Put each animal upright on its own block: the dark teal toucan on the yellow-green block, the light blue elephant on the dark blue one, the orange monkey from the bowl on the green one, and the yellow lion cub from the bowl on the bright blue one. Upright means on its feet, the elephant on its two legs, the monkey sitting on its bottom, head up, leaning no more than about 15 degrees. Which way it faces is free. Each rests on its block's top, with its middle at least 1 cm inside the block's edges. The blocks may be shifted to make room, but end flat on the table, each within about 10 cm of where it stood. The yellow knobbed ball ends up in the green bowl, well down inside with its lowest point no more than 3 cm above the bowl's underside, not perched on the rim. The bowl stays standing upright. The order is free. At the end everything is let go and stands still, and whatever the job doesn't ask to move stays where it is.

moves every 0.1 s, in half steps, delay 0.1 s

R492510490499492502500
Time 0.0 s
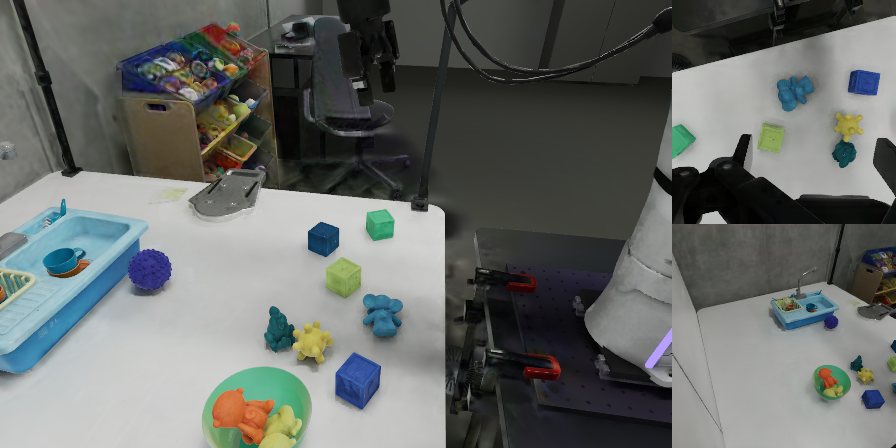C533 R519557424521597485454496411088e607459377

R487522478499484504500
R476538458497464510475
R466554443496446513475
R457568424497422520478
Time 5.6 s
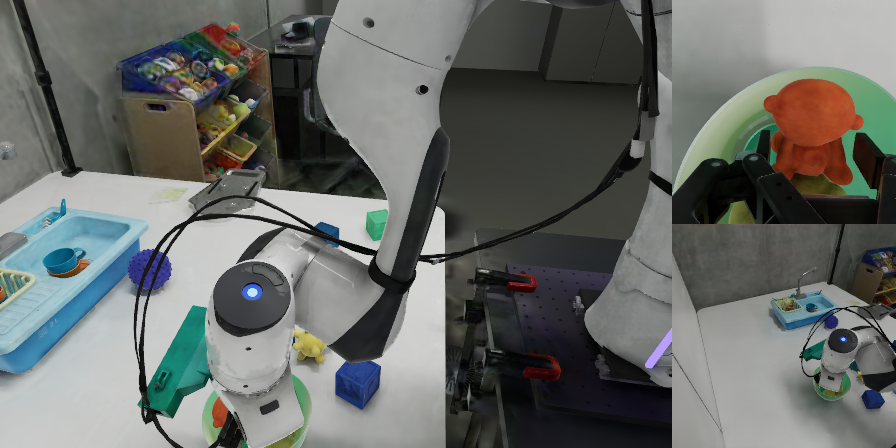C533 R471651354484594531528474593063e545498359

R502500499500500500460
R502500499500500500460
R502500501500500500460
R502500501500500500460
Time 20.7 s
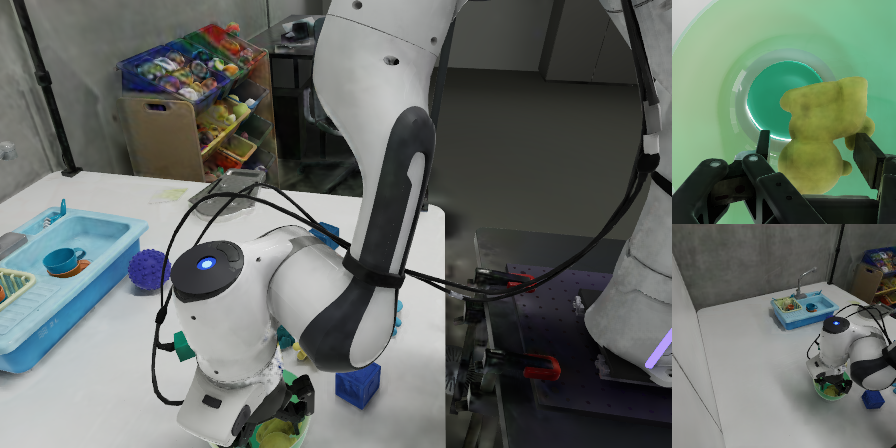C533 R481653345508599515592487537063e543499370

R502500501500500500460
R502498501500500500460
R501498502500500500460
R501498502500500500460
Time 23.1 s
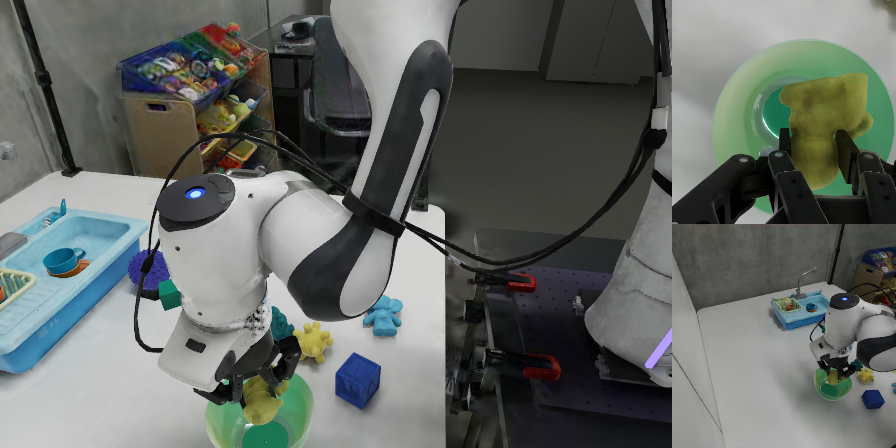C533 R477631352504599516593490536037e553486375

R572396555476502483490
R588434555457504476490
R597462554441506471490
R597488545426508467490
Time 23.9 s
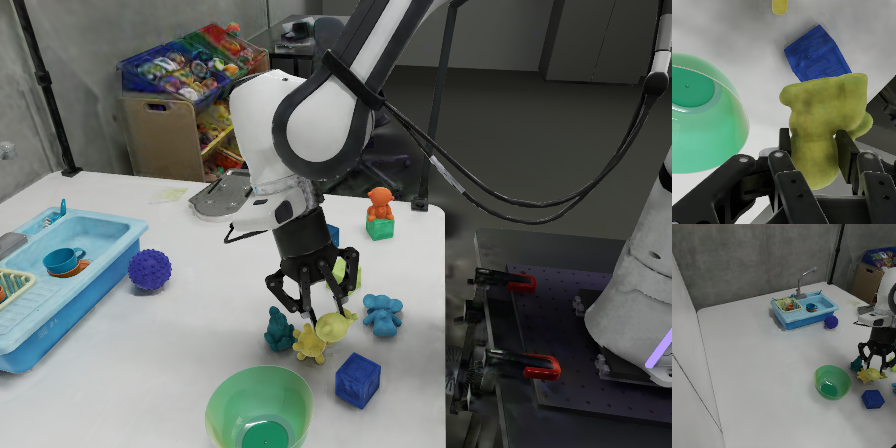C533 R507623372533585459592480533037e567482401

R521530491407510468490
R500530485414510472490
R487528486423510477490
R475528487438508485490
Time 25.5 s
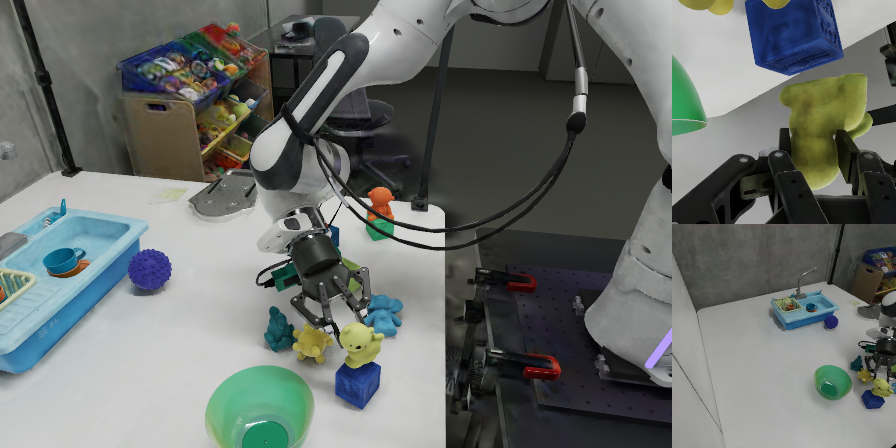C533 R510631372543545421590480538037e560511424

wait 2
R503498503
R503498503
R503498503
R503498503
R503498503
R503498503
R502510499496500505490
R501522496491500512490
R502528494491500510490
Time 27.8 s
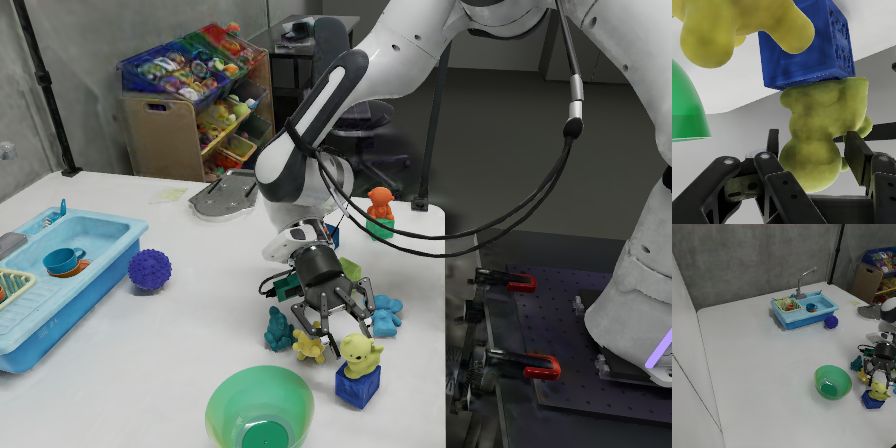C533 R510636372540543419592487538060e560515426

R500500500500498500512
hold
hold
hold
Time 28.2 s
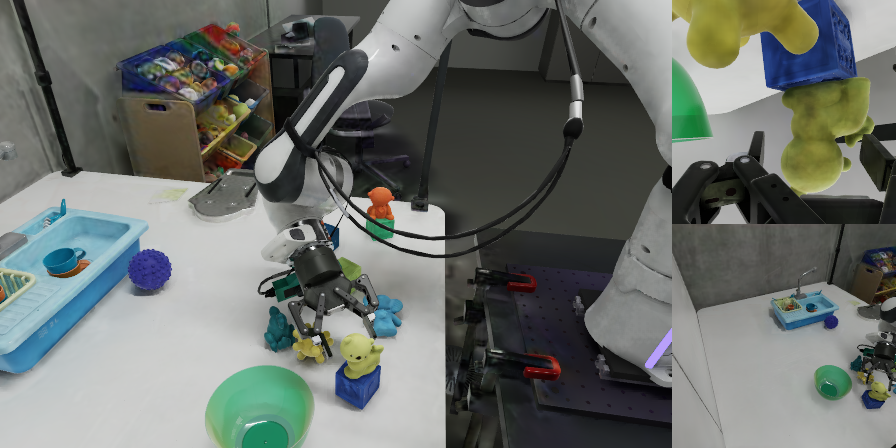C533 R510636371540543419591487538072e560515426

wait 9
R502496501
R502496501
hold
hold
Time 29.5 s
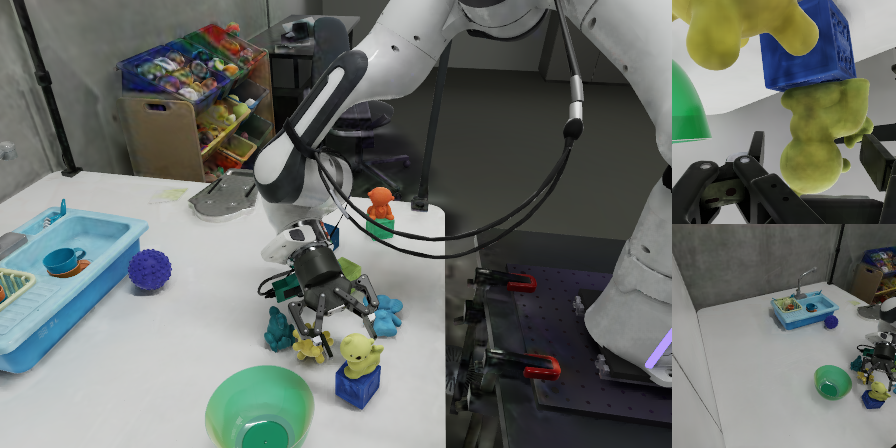C533 R510636372541543419591487539072e560515426

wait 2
R497486510502502501500
R493472519504502501500
R499462549522508504500
R508454577538512506500
R531464612561522511516
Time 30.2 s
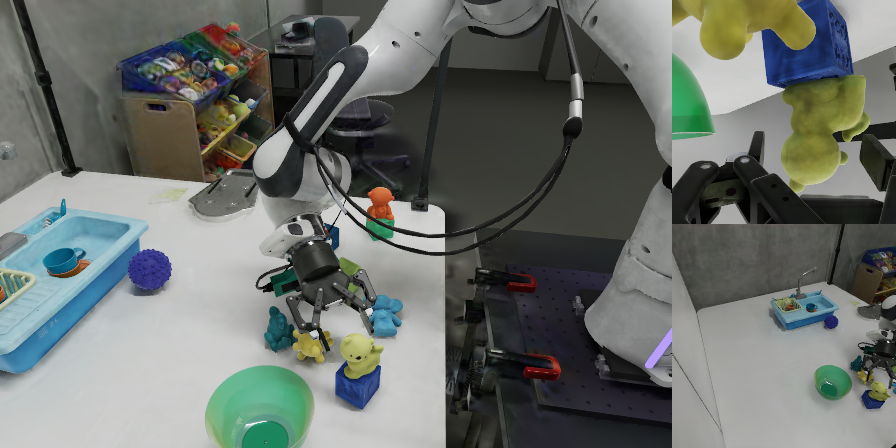C533 R508634378537550422593486535073e563508424

R554478635579530514516
R581498649591540517513
R600510656596544520505
R607524648593548524500
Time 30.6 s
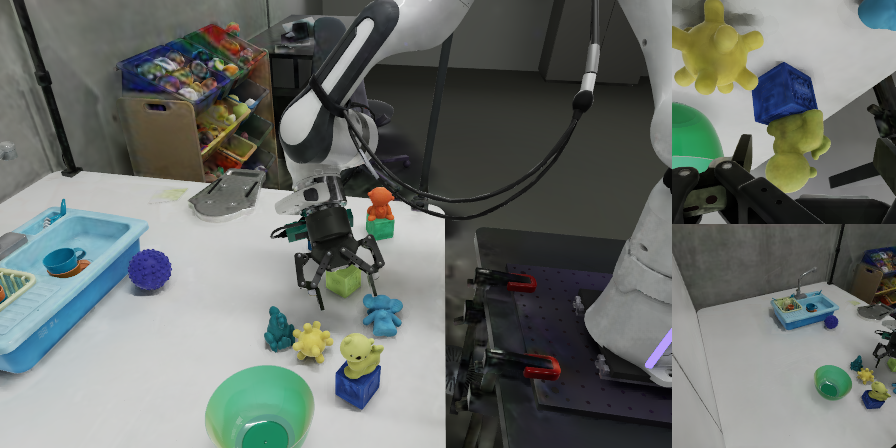C533 R511635398520577439598486515087e571494421

R606532635588550526500
R592536604572544524500
R576538577559538520500
R551536547541528516500
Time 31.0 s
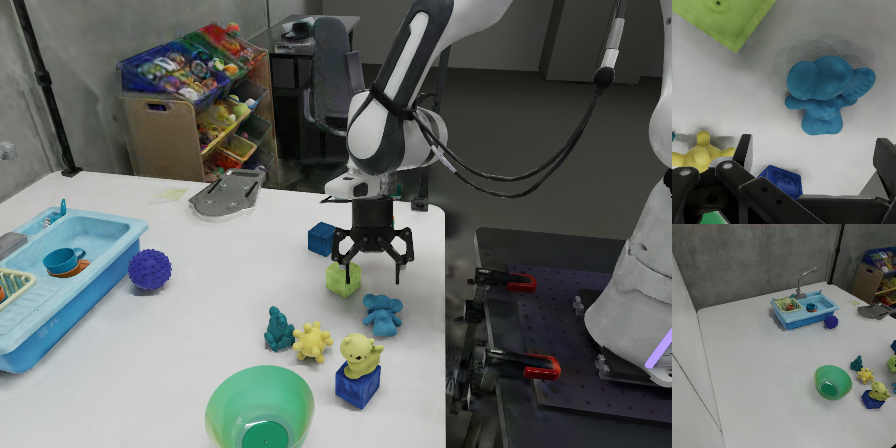C533 R522643416498596471600499490087e577483415

R532534527530522510500
R515522512519514505500
R509514507512510503500
R507506506508508502500
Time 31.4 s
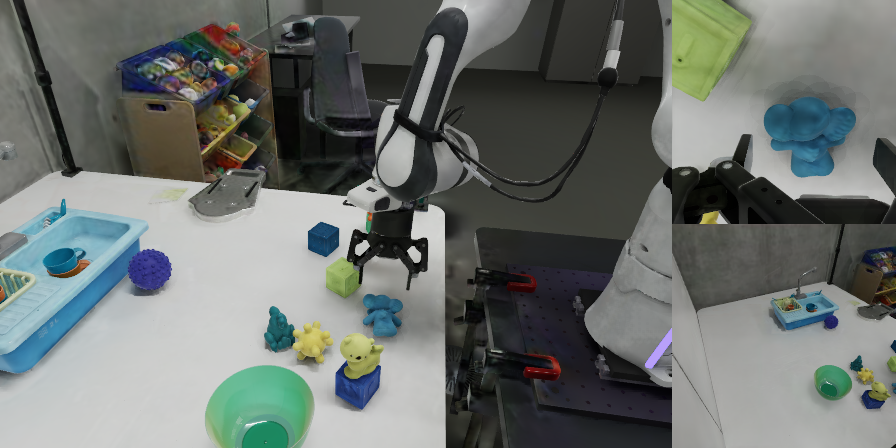C533 R525647418493598480599504484087e576483415

R506500508508508502500
R508498508508508502500
R508498508506508502500
R509498505504506499500
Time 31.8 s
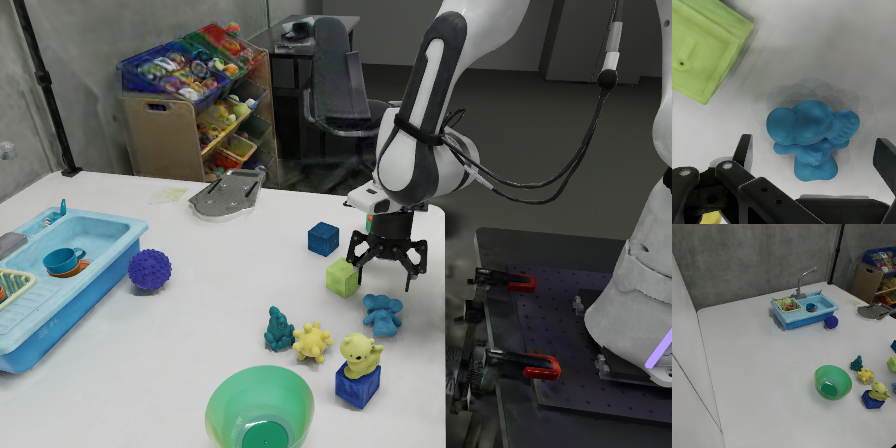C533 R525648419492598482598505482087e575484415

R508498502
R504496501
R502496501
R500496500
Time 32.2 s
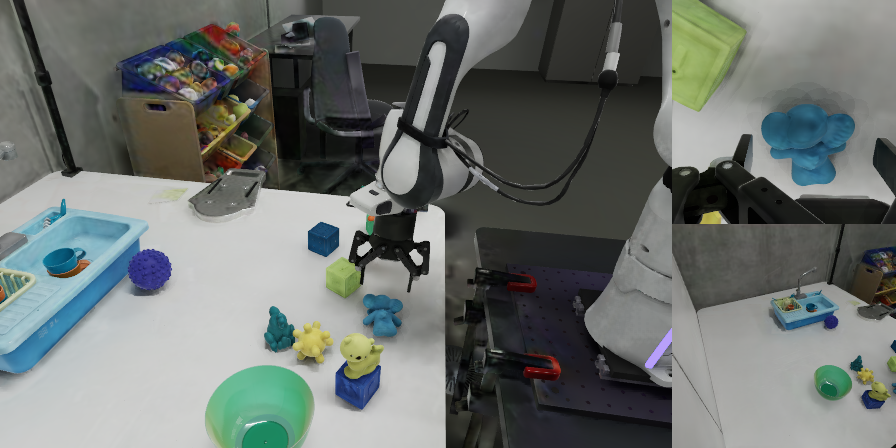C533 R526648419492598483598505481087e575484415

R502494501
R501494502
R502494501
R502496501
hold
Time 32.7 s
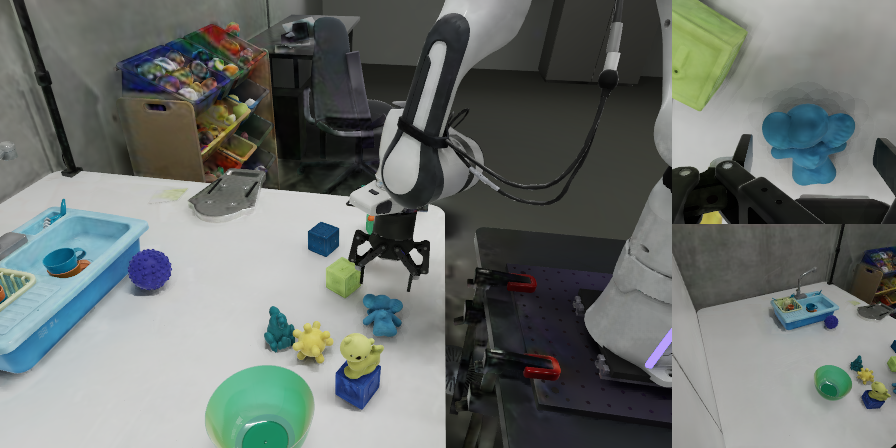C533 R526648420492598484598505481087e575484414

hold
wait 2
R499520498
R498538493
R496556491
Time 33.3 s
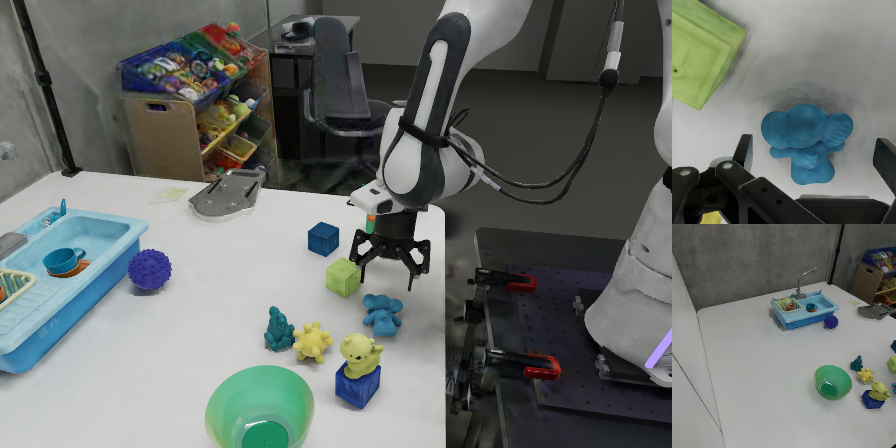C533 R527648420492598484598505481087e575484415

R491570489500500500500
R486572492
R482568497
R481552501
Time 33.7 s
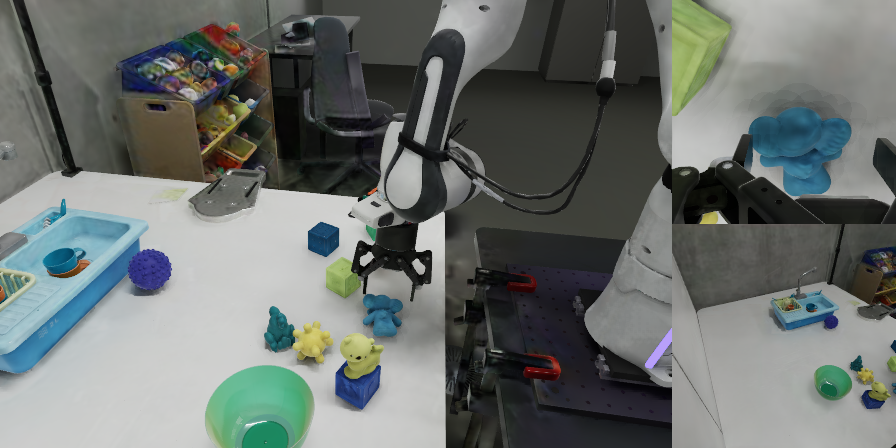C533 R527655417493598484598504482087e571488416

R482538505
R484528506
R486522505
R491520504
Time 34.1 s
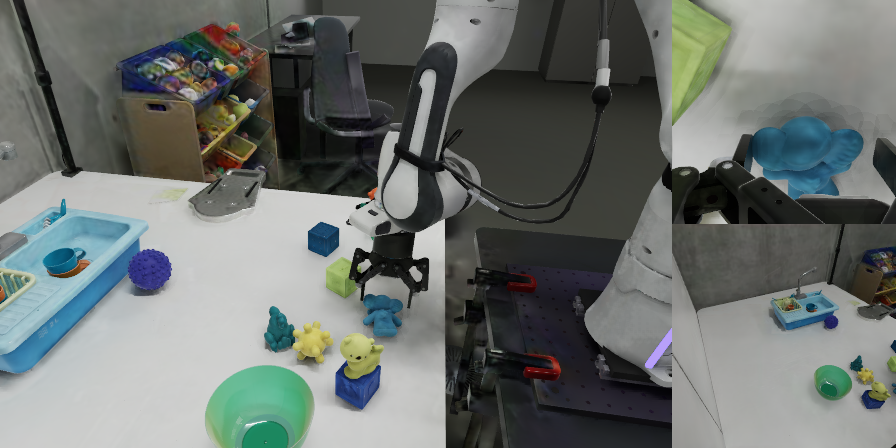C533 R526657418493598484598504481087e569491418

R494514500
R498508501
R498502499
R500498500502500501460
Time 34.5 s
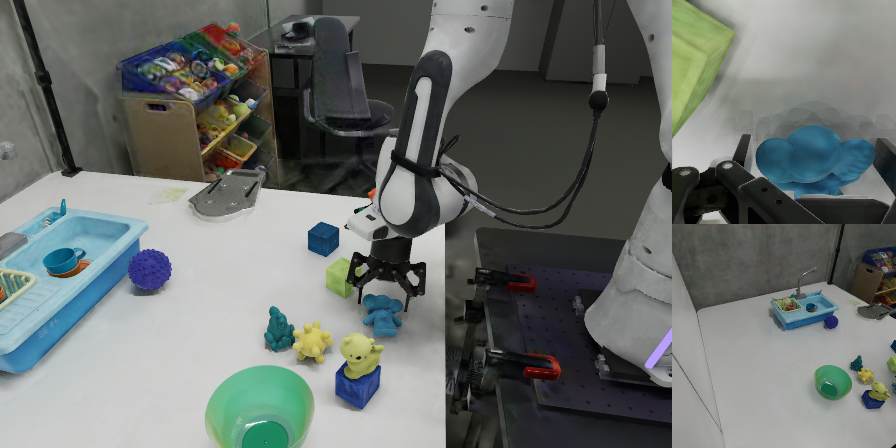C533 R525660418492598484598505481087e568494419

R500496500502500501460
R502496499500500500460
R505496497501500498460
R505496497501500498460
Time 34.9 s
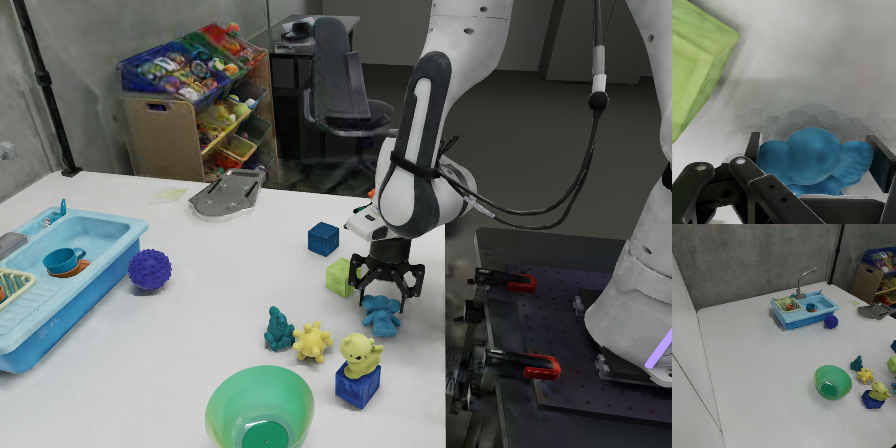C533 R525659418492598485598505481075e568494419

R505498497501500498460
R505498497500500500460
R505498497
R505498497
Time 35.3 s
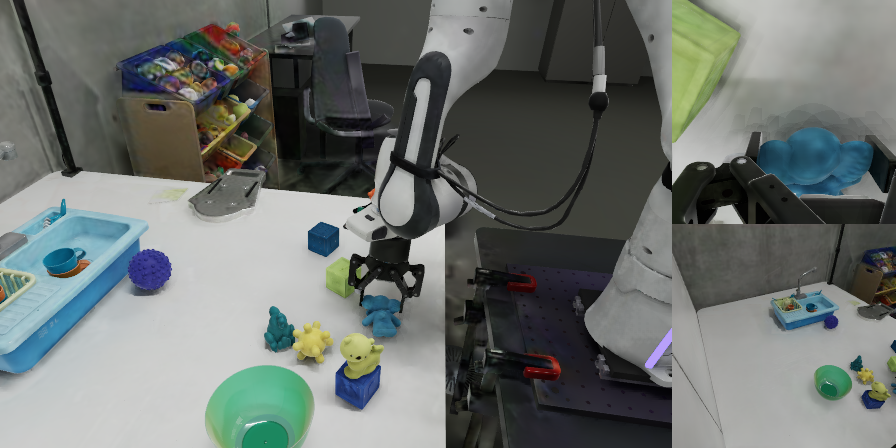C533 R525659418492599485598505481075e568494419

R505498497
R505498497
R505498497
R505498497
R505498497
R505498497
hold
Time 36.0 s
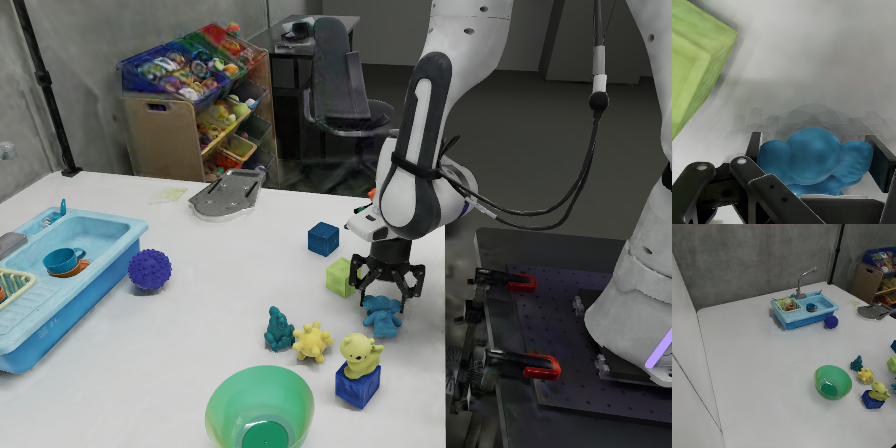C533 R525659418492599485598505481075e568494418

hold
hold
hold
R498498501
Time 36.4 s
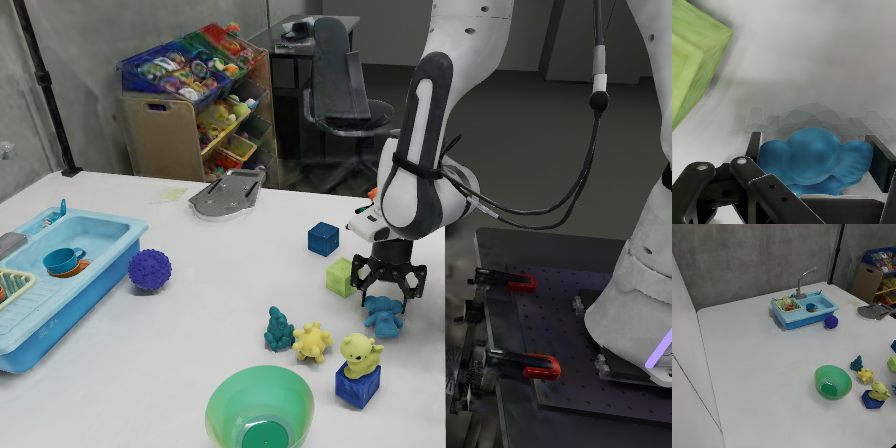C533 R526659418492599485598505481075e568493419

R498498501
R495498503
R495498503
R494498500
R494498500
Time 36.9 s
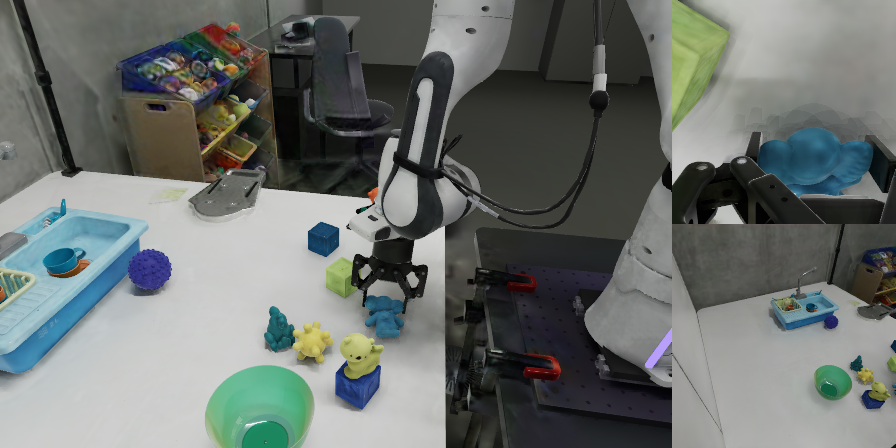C533 R526659418492598485598505481075e568493419

R494498500
R496498501
R495498503
R497498503
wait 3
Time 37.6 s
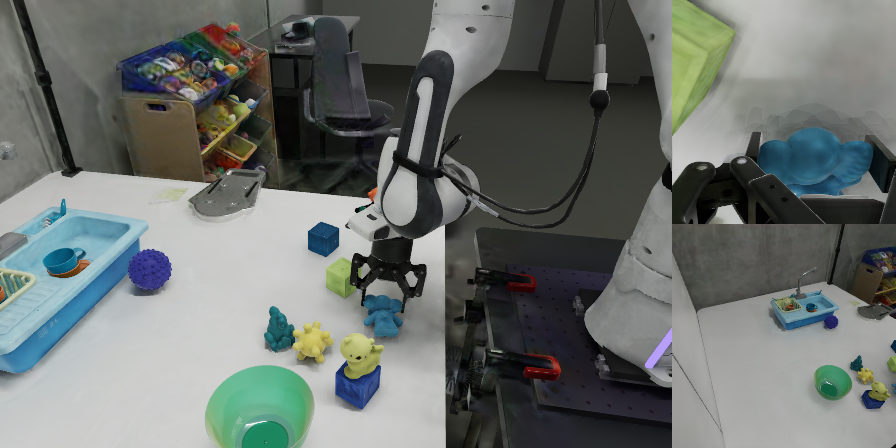C533 R525659418492598485598505481075e568493419

hold
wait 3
R500488500
R500474500
R495448509
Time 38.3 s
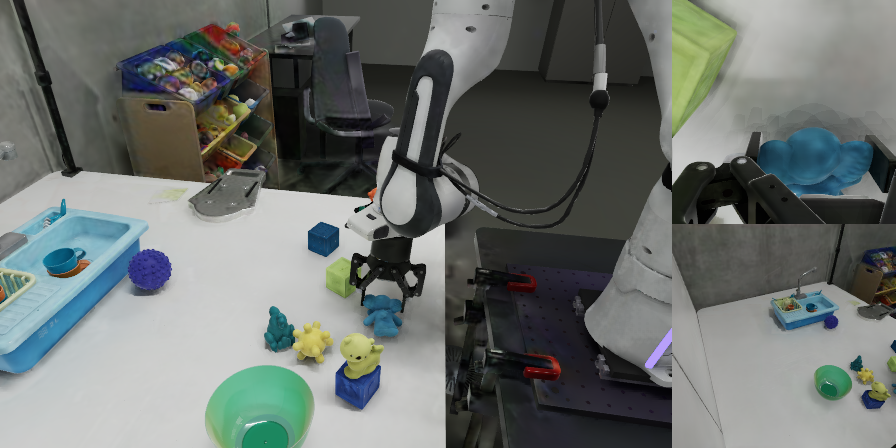C533 R525658418492598484598505481075e570491418

R493426517
R484404541
R477390562502502499490
R463390589516510488490
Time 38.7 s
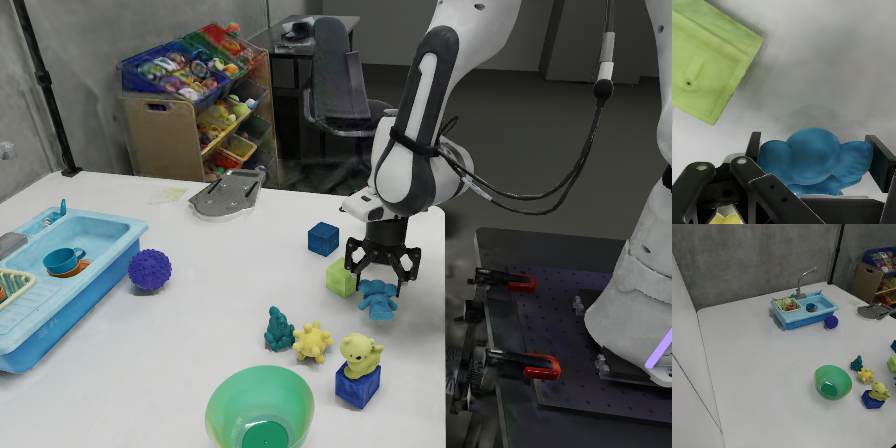C533 R522648423492598484598505482075e573485413

R449396610529516479490
R440414614546526469490
R432428606556530463490
R431446601566536462490
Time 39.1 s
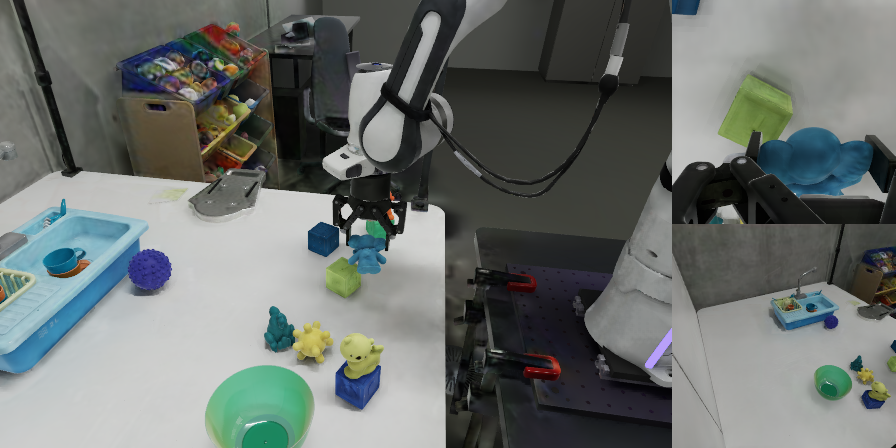C533 R515631443508600506596494471075e570478399

R432460604575538462490
R434474611584538465490
R433486614590538467490
R432498612593534470490
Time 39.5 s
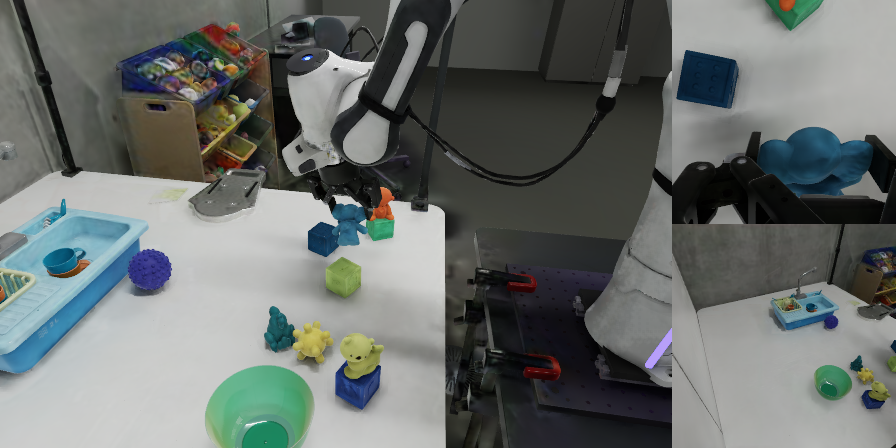C533 R509623457531587538586491450075e558484384

R430506609597530471490
R431512601598524475490
R431518593597518479490
R436526576588510483490
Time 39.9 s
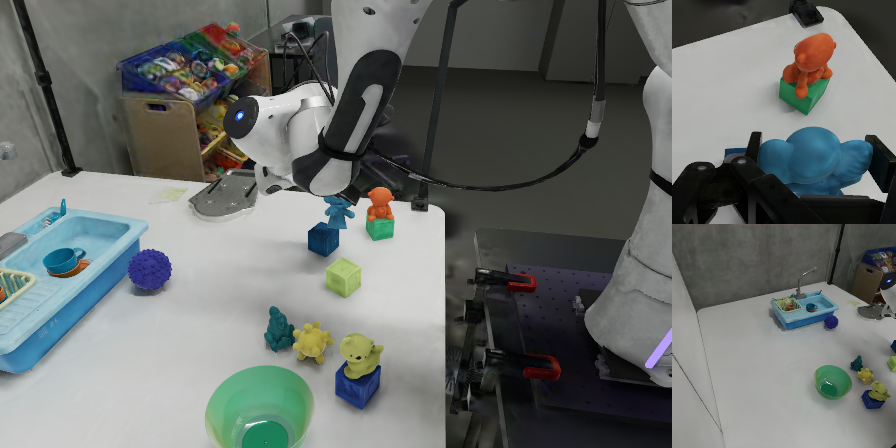C533 R505622470551558564576504436075e543502374

R439530562579506484490
R448538546561500490490
R454544533545498494490
R461536520530494498490
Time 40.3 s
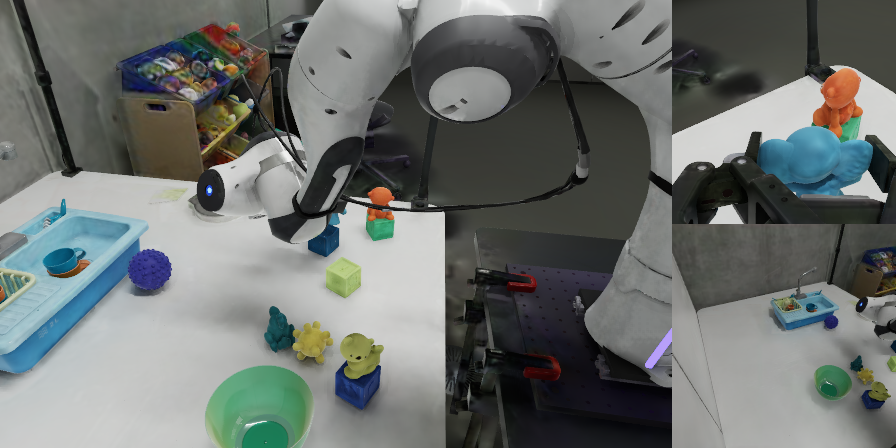C533 R501625477557535575575517436075e535520370

R468526512519494499490
R472516505510494501490
R475512499508494502490
R478514496506494502490
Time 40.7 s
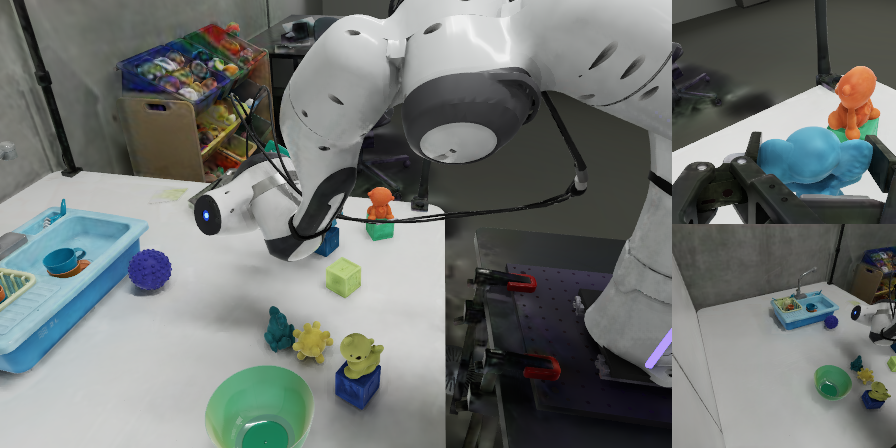C533 R500626478557531577575520437075e533527369

R483516495504494501490
R487516494
R490514497
R494510500
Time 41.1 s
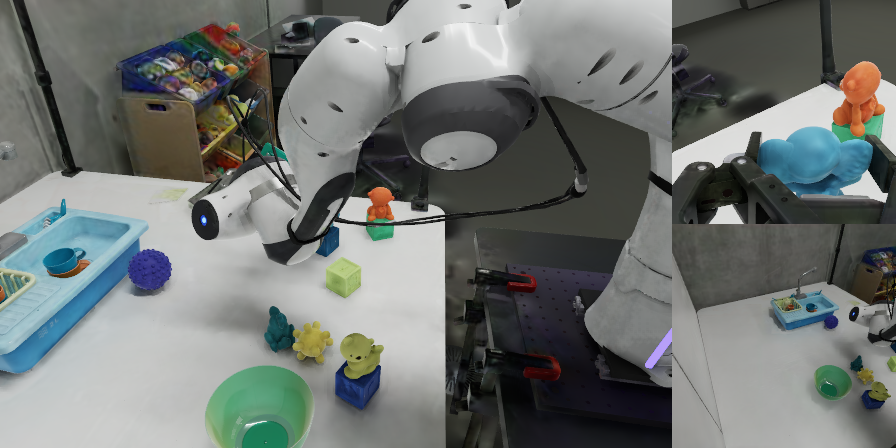C533 R498627477555529578576521438075e533528368

R495504503
R499502504
hold
hold
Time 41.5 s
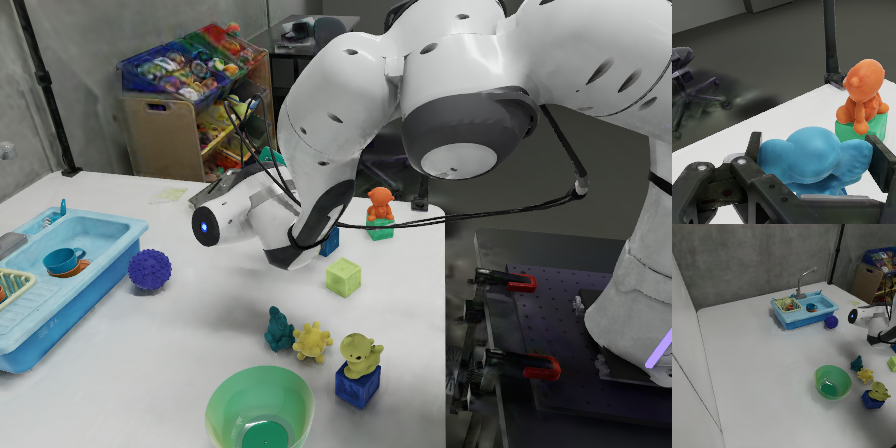C533 R498628478555528579577521439075e533530368

hold
R501504498
R503502497
R503502497
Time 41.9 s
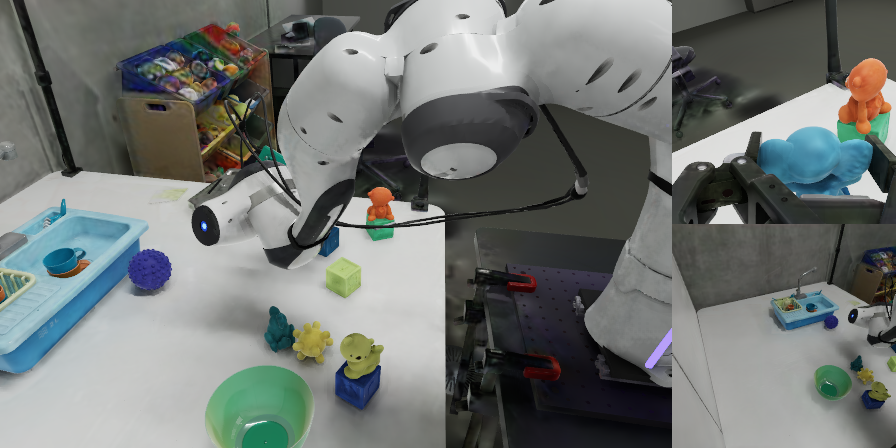C533 R497628478554528579577521440075e533530368

R503502497
R505502497
R503512497499502502490
R502524494503502503490
R502530494
R501534496
R499528498
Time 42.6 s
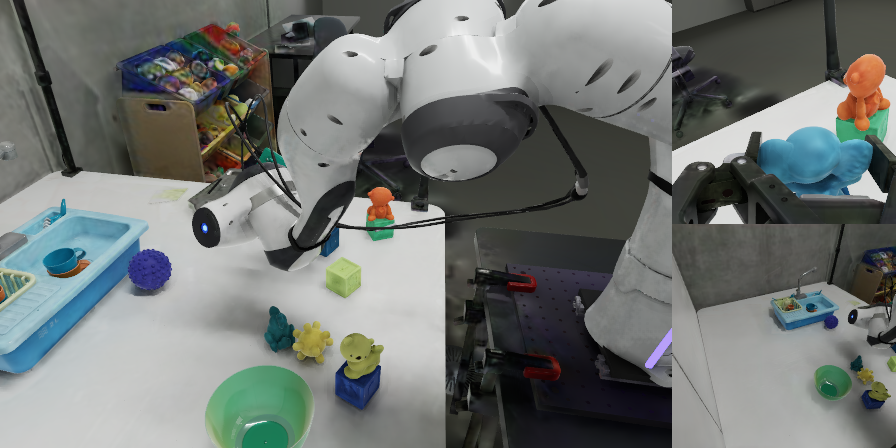C533 R498630477554529579576522439075e533531368

R496520499
R494514500
R492512500
R494510500
